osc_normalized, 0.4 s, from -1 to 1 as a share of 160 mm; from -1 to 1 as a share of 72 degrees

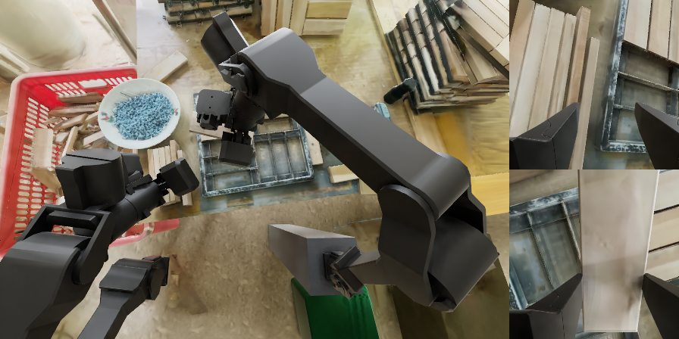R 325 36 120, 9 23 -97, 99 -14 6, 40. L 217 173 101, 54 -23 -81, 29 -85 44, 42. Camera 134 19 537, 23 -7 -97, -1 -100 7

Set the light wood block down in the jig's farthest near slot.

[0.009, -0.011, -0.261, -0.167, -0.036, 0.176, 0.33, -0.375, 0.099, 0.057, 0.273, 0.137, -0.129, -0.17]
